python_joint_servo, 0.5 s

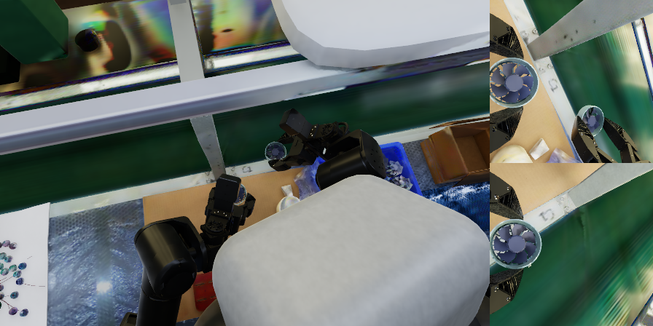R joints -7 -20 27 -126 37 74 68, 408 -98 76, 33 45 -83, 81 -58 1, 65. L joints 12 15 -18 -149 54 87 45, 304 45 108, 57 -29 -77, -46 -89 -1, 64. Camera 137 54 843, 32 -7 -95, -21 -98 0
right.servo_j([-0.128, -0.356, 0.463, -2.201, 0.642, 1.283, 1.184])
right.gripper.move(0.065)
left.servo_j([0.214, 0.269, -0.322, -2.598, 0.946, 1.517, 0.788])
left.gripper.move(0.064)

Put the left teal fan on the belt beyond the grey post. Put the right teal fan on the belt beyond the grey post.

right.servo_j([-0.268, -0.248, 0.208, -1.877, 0.596, 1.235, 1.084])
right.gripper.move(0.059)
left.servo_j([-0.126, -0.007, -0.568, -2.095, 0.944, 1.341, 1.056])
left.gripper.move(0.059)
